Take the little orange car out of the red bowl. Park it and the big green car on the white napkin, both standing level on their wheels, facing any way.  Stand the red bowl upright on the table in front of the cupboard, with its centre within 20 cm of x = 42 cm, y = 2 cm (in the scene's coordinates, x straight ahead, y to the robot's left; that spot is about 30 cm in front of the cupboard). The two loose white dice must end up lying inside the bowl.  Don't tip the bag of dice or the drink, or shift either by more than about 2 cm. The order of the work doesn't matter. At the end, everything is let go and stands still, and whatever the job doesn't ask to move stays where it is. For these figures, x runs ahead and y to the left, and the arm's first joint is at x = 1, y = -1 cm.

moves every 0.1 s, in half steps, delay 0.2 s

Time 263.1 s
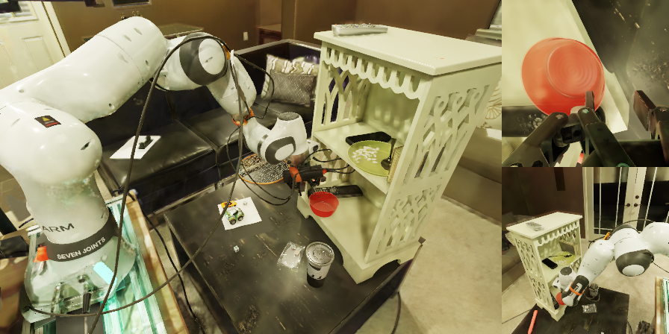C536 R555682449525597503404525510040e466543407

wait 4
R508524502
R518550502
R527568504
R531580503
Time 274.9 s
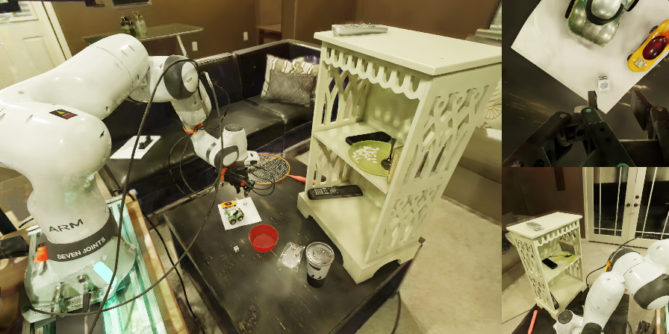C536 R490709480505600507416500554035e444556418

R500500507
R496494505
R497494502
R496494498
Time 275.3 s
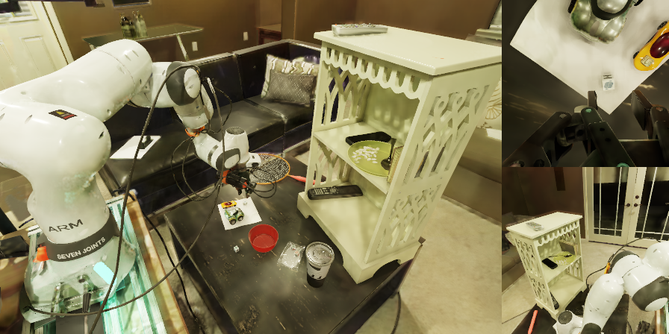C536 R491710481505600508416500554035e445559418

R497496495
R496496493
R497496495
R497496495
R498496497
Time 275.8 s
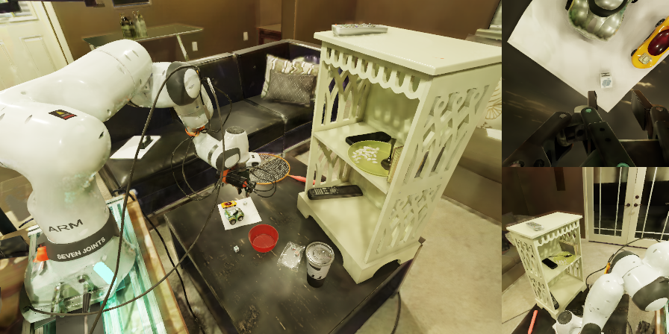C536 R491710482505600508416499554035e445559418

R498494497
R498494497
R498494497
R501520497499490498500
R501548497499480498500
R503566501499480498500
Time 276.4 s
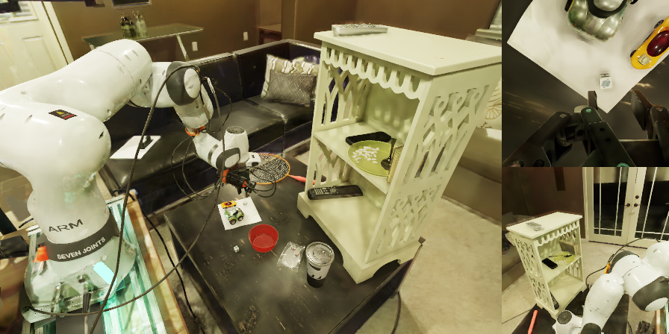C536 R490710481504600508415499553035e445560418

R506582506499482498500
R511580509501488497500
R514572514502492496500
R516554513502494496500
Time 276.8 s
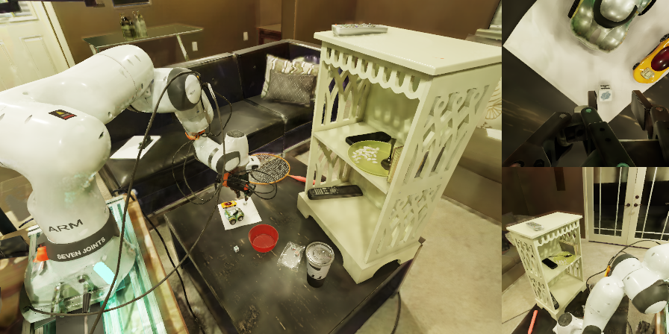C536 R489718480503600506412499547035e445565417

R516540513502496496500
R516528513
R515522512
R516518509502496496465
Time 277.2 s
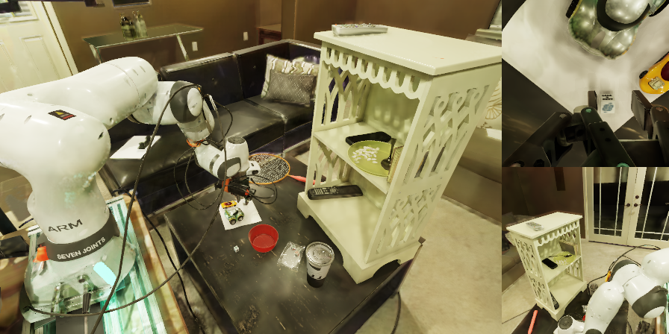C536 R489721481503600507411499546035e445570416

R513518506501496497465e516524487
R514518503501496497468
R511518502501500497478
R505518504502502499488
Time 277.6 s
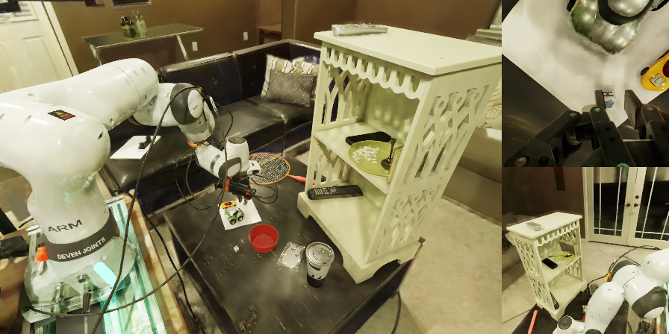C536 R490721481503600507410500544012e446571415

R499518503
R497504502
R496488501
R493456497
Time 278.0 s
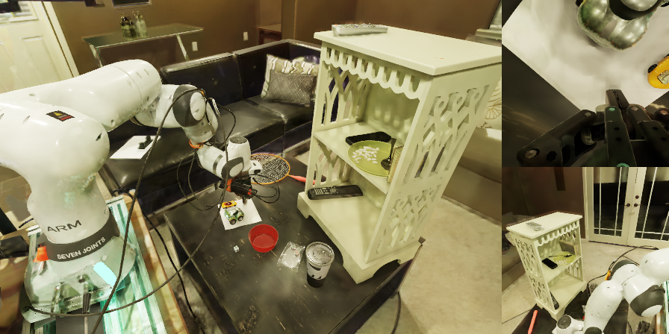C536 R491722481503600507410500545000e447570415

R492422496
R492410491
R489404488
R487424484
R486446483
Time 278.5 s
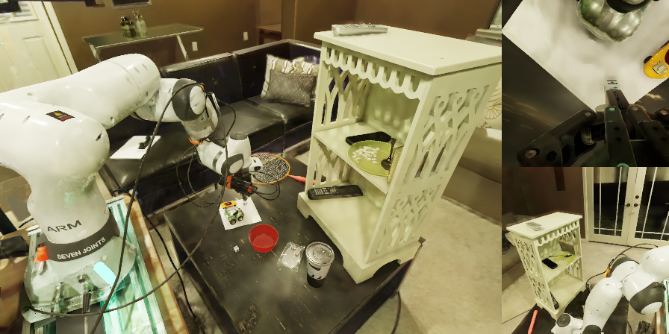C536 R492715483503600508411500546000e447566416

R485466481
R486476483
R488480486
R491478489
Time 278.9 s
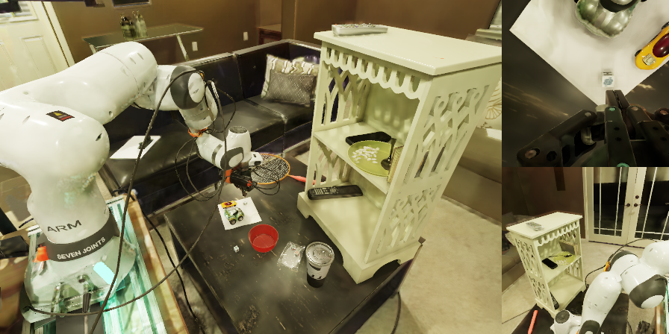C536 R491711482503600507411499546000e448559417

R491480487
R489488481
R491500475
R493508476
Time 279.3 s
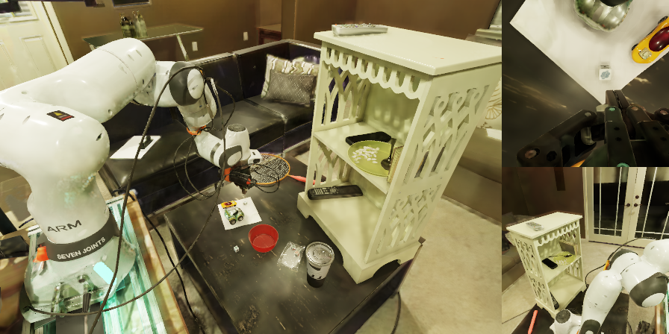C536 R491707484504600509411500545000e447557417

R496512483
R500510493
R502506503
R503502508
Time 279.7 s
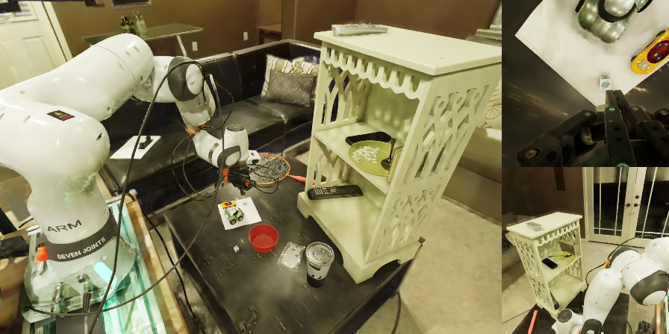C536 R490708480504600507411500545000e447555417

R503502508
R503502508
R503502508
R503502508
R503504508
R502504503
R501506502
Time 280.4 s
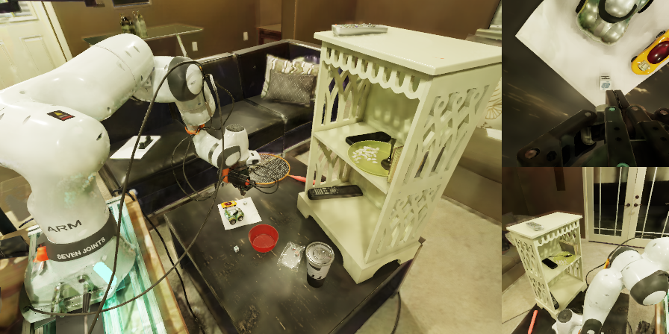C536 R490707481504600508411500545000e447555417

R500508500
R500508500
R500506500
R500504500
hold
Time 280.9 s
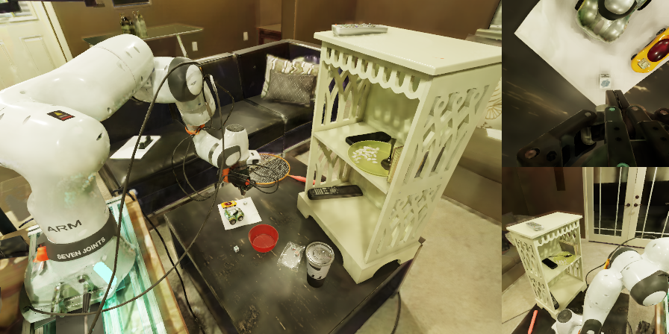C536 R490708481504600508411500545000e447556417

hold
hold
hold
R502508499500502500535
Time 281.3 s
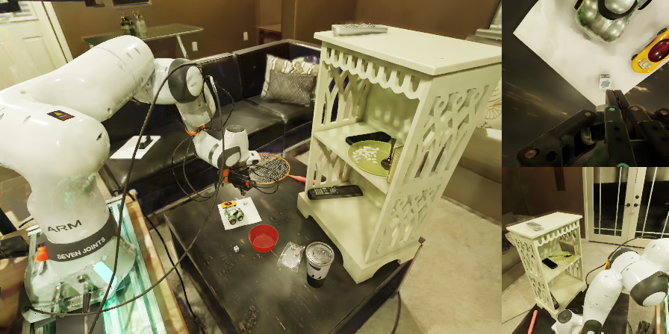C536 R490708481504600508411500545000e447556417

R503518498500502500535
R504540499500504500532
R507558503500504500522
R508570504500506500513
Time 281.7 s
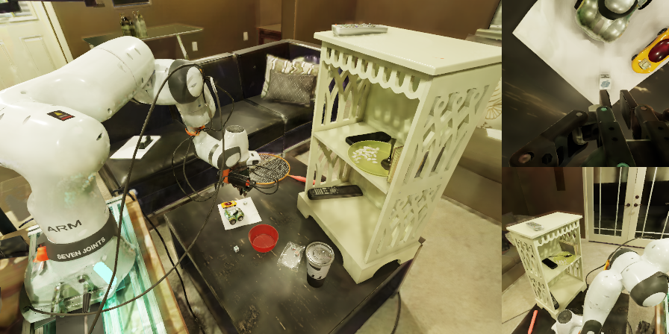C536 R490711481504600508411500545026e447560417

R510574508
R513566508
R514554510
R513538508
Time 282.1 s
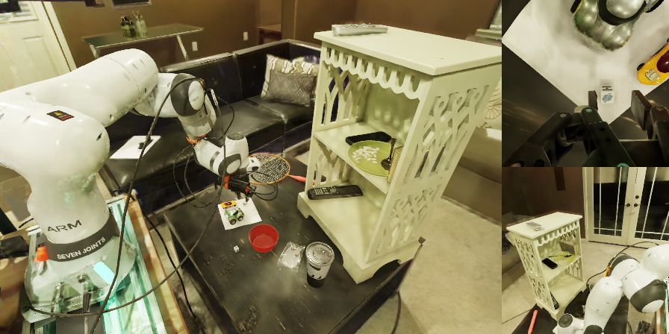C536 R490720481504600507411500546035e447568416

R513524508
R512512507
R511504505
R508502502
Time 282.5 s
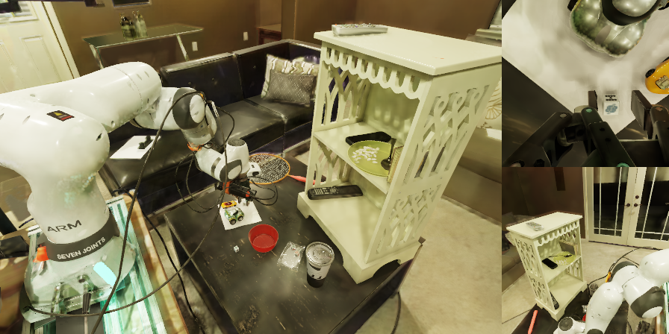C536 R490724482504600508411500546035e446573414

R507500500
R506502498
R505502497
R502502496
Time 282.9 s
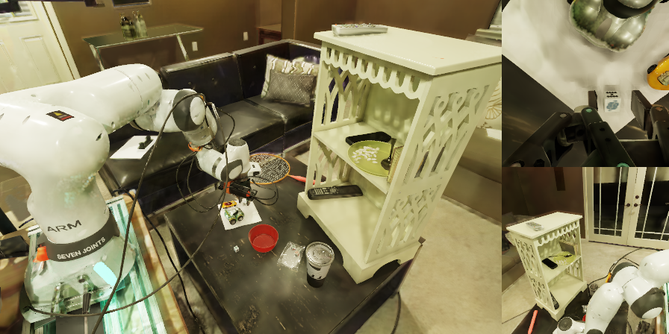C536 R491724482504600508412500547035e447574414

hold
hold
hold
hold
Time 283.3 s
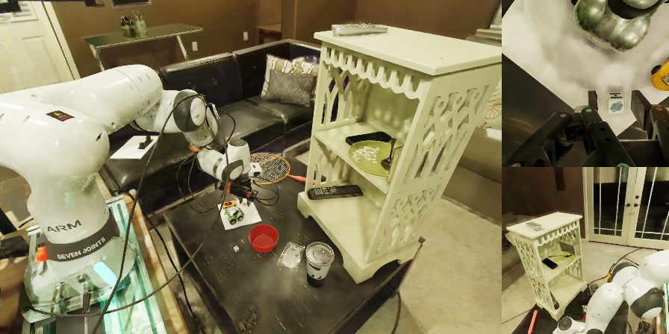C536 R492724482504600508412500547035e447575414

R498498501500500500465
R498498501500500500465
R498498501500500500469
R498498501500500500479
R498498501500500500485
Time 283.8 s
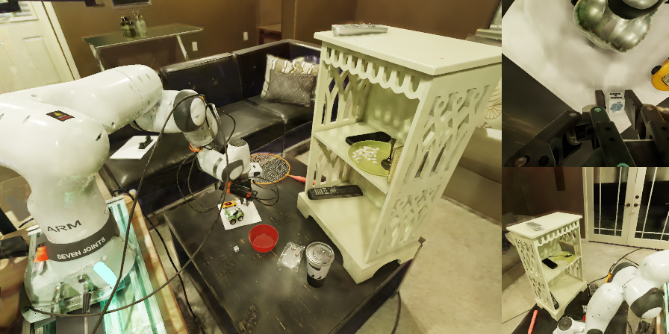C536 R492724482504600508412500547015e447575414

R498498501500500500485
R497484499500500500485
R497470499
R495436496
R493406490
R490400485e511376519
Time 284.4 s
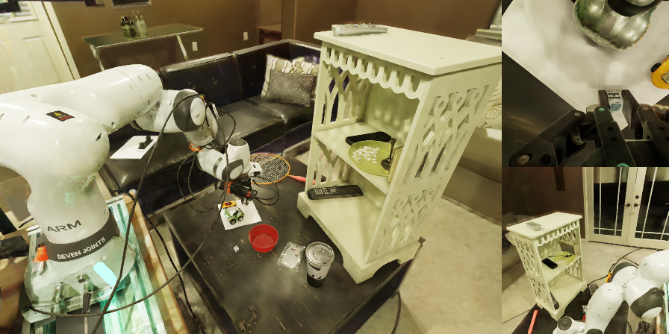C536 R492723483505600508412500547015e447572414

R485406481e510380515
R481432479
R480458477
R483476478
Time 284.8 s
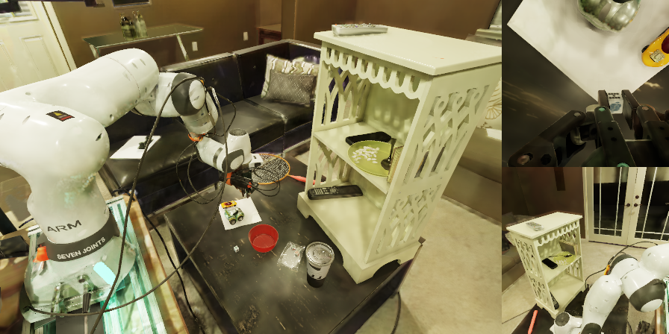C536 R493712484505600507412501547015e448563416

R488486482
R490488485
R491490487
R494494487
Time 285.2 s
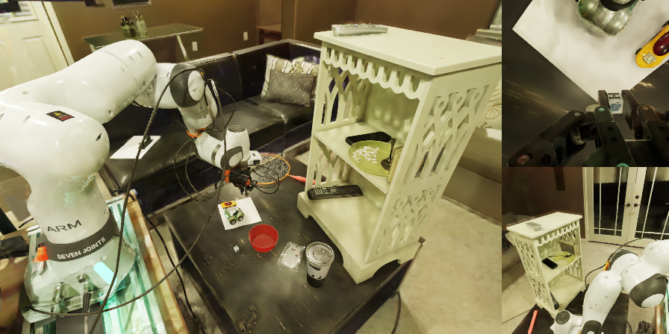C536 R492709482505600508412501547015e448558417

R496496491
R498500494
hold
R500504500
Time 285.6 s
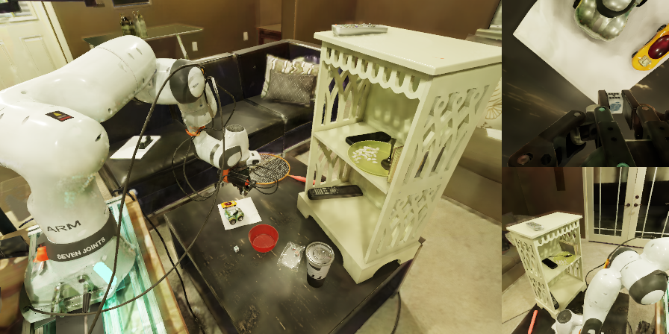C536 R491708481504600508412500548015e448556417

R501504502
R502504503
R502504503
R502504503
R502504503
R502504503
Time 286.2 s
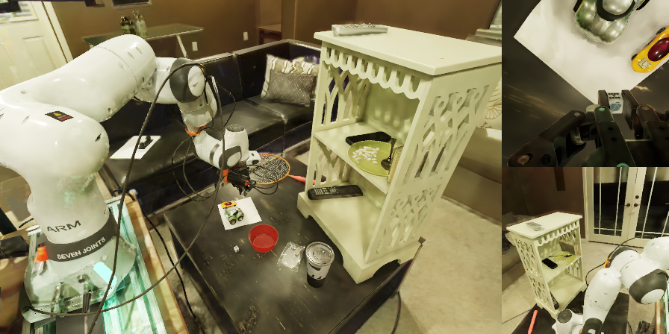C536 R490708481504600507412500547015e448555417

R502504503
R509500484
R517496467
R533488420
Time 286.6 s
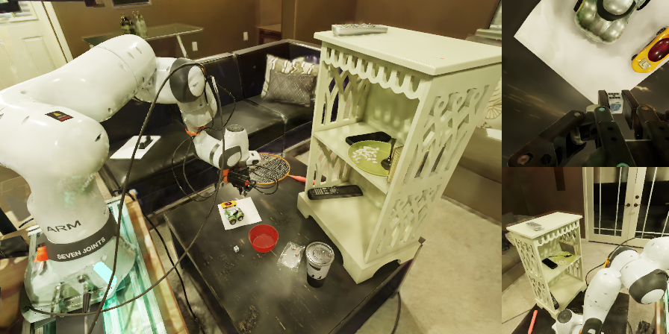C536 R491708480505600508412500547015e450555416

R545478379
R551468346
R553460330
R551460324
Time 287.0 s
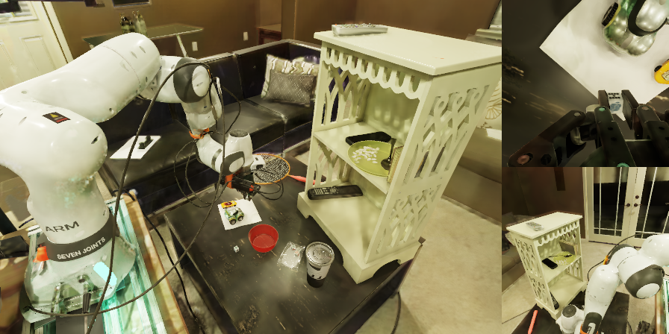C536 R498709468506599508412502547015e456552413

R547464325
R540474339
R532486354
R518516397
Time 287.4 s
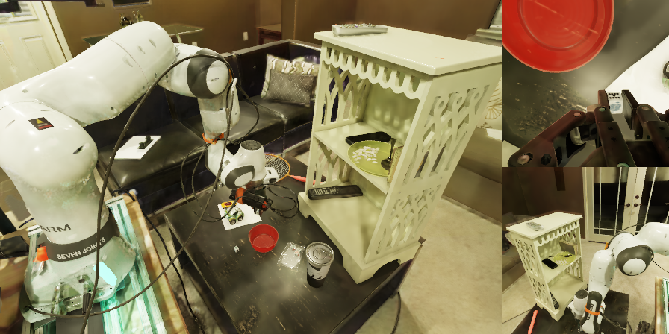C536 R510707440505600508412501547015e470546403

R505544435
R496570472
R491592494
R497588507
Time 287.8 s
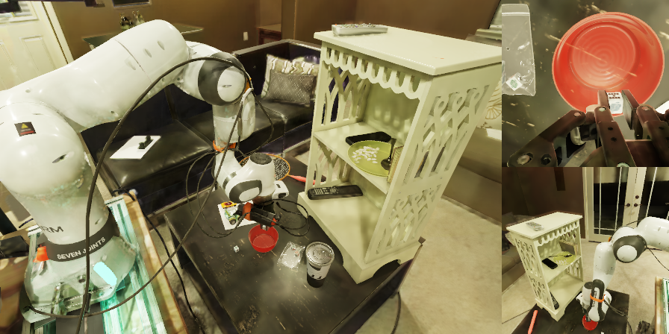C536 R511711428503600507412499547015e477548396

R504578509
R512554507
R514532507
R514518507
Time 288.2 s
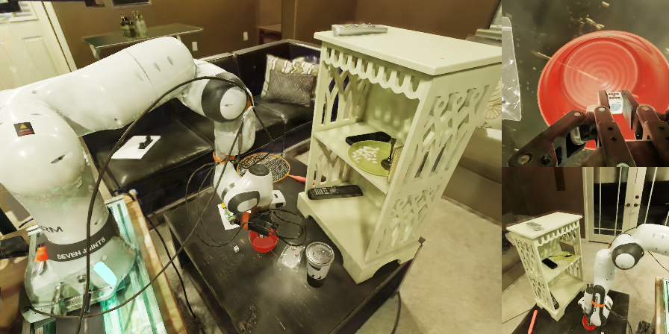C536 R509721428503600508412499547015e478555396

R513510506
R509508503
R507510500
R504510499
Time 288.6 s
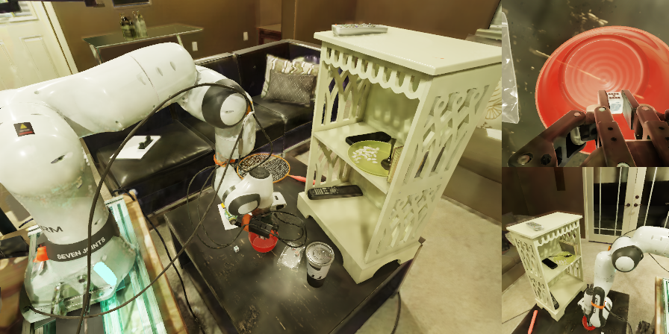C536 R511721429504600508412499547015e477557396

R503508498
R502506496
R502502496
hold
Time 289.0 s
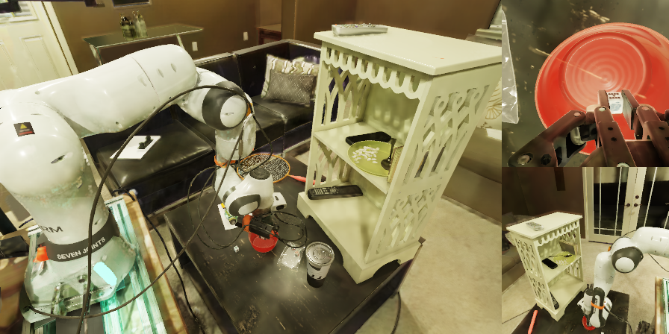C536 R511722430504600508412499547015e477558396

hold
hold
hold
hold
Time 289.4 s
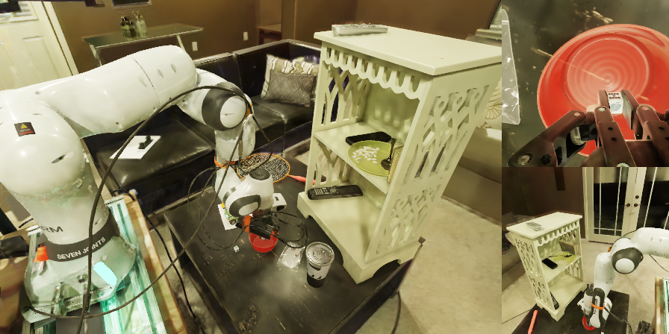C536 R511723429504600508411500546015e477559396

hold
hold
R500498500501500502514
R500498500501500502512
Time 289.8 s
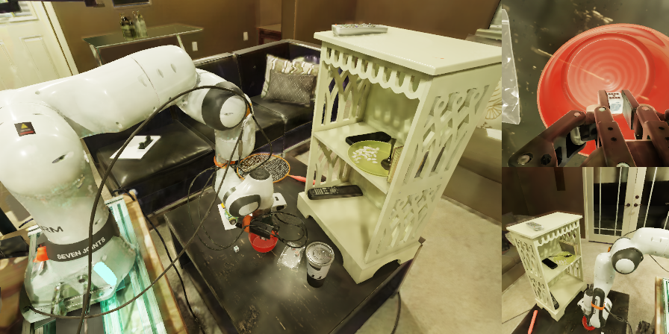C536 R511723429505600508412500547015e477559396

R499476498501500502512
R497452495
R489414491499502503500
R479380483499506503500
